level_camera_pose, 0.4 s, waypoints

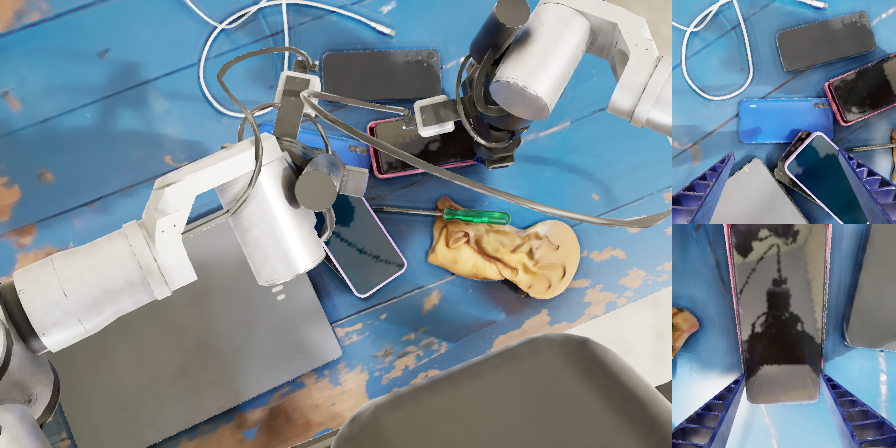R 188 972 291, -15 99 -2, -17 -1 98, 75. L -42 874 227, 8 90 43, 98 0 -19, 103. Camera 997, 0 99 16, 100 0 0
R547743323485599498483499598075 L489719307508590543598500481103

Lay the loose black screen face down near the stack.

R547743323485599498483499598034 L488718309515589543594500467103
